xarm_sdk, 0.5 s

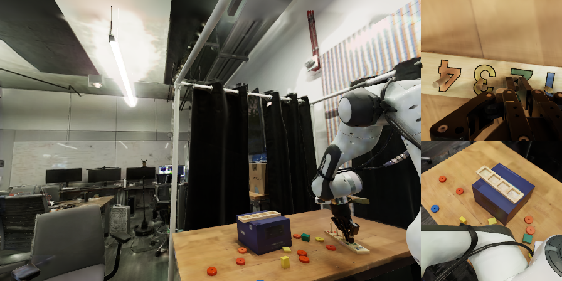R 434 -373 31, -6 -20 -98, -94 35 -1, 7. Camera -67 520 395, 90 -41 14, -41 -91 -4
arm.set_servo_cartesian([434.2, -372.6, 31.1, -179.5, -11.9, -110.4])
arm.set_gripper_position(73)

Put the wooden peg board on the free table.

arm.set_servo_cartesian([430.9, -368.0, 27.7, -180.0, -11.5, -110.6])
arm.set_gripper_position(285)
